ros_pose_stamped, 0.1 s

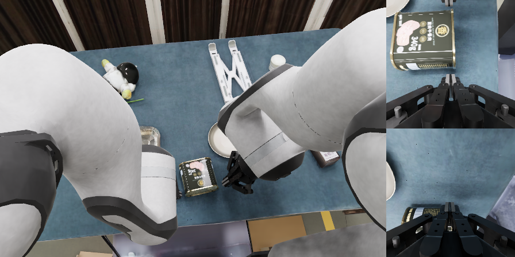R 255 -135 47, -5 45 -89, -99 -11 0, 1. L 238 17 29, 9 -45 -89, -99 -11 -5, 1. Camera 4 -16 824, 49 -4 -87, -10 -100 -1
right_pose: {position: {x: 0.2550, y: -0.1347, z: 0.0467}, orientation: {x: -0.724, y: 0.649, z: 0.174, w: 0.155}}
right_gripper: {position: 0.0013}
left_pose: {position: {x: 0.2382, y: 0.0167, z: 0.0288}, orientation: {x: 0.719, y: -0.654, z: 0.189, w: 0.138}}
left_gripper: {position: 0.0013}

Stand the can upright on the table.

right_pose: {position: {x: 0.2556, y: -0.1352, z: 0.0439}, orientation: {x: -0.723, y: 0.650, z: 0.178, w: 0.155}}
right_gripper: {position: 0.0000}
left_pose: {position: {x: 0.2382, y: 0.0165, z: 0.0290}, orientation: {x: 0.719, y: -0.653, z: 0.190, w: 0.139}}
left_gripper: {position: 0.0004}
